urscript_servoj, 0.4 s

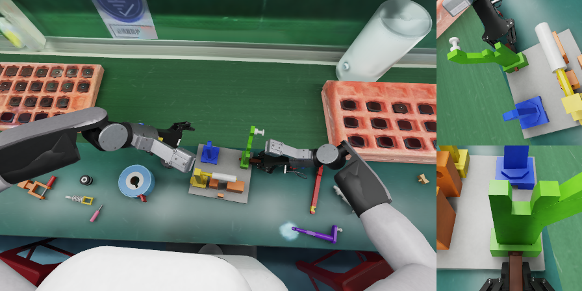R joints 16 55 -41 -86 20 2 56, 368 -159 35, 10 74 -67, 99 -14 0, 15. L joints -94 61 110 -121 -19 19 -36, 380 73 195, 27 -51 -82, -81 34 -47, 67. Camera 142 -32 841, 33 1 -94, 4 -100 0
servoj([0.2818, 0.9575, -0.7137, -1.5041, 0.3460, 0.0300, 0.9751]) # right
rq_move(202) # right
servoj([-1.6349, 1.0674, 1.9256, -2.1165, -0.3396, 0.3268, -0.6236]) # left
rq_move(14) # left

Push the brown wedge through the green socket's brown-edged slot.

servoj([0.2858, 0.9460, -0.7183, -1.5088, 0.3402, 0.0408, 0.9697]) # right
rq_move(255) # right
rq_move(12) # left
